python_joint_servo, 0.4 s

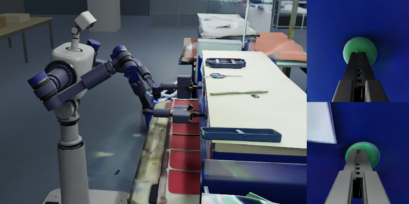R joints -139 -106 133 -93 32 81 140, 727 -154 302, 100 -2 -1, -2 -100 0, 0. L joints 12 51 6 -93 33 59 -22, 731 328 296, 100 -3 1, 1 0 -100, 0. Base. Head -3 48. Camera 641 -1869 993, -9 94 -34, 100 10 0
right.servo_j([-2.419, -1.844, 2.316, -1.629, 0.565, 1.419, 2.441])
right.gripper.move(0.000)
left.servo_j([0.206, 0.892, 0.105, -1.624, 0.569, 1.026, -0.391])
left.gripper.move(0.000)
base.move(0.000, 0.000, 0.000)
head.move(-0.054, 0.837)

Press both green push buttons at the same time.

right.servo_j([-2.419, -1.844, 2.317, -1.639, 0.563, 1.431, 2.441])
left.servo_j([0.207, 0.889, 0.104, -1.632, 0.564, 1.030, -0.391])
base.move(-0.001, 0.000, 0.004)
